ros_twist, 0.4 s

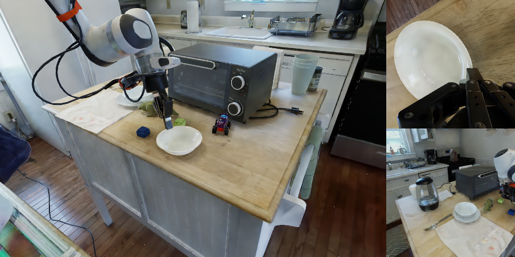R 470 -174 47, -22 -39 -89, 43 79 -45, 3. Camera 22 -557 413, 70 45 -55, 52 -85 -4

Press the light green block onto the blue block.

twist: {linear: {x: 0.001, y: 0.000, z: 0.002}, angular: {x: -0.01, y: -0.01, z: -0.01}}
gripper: {position: 0.051}
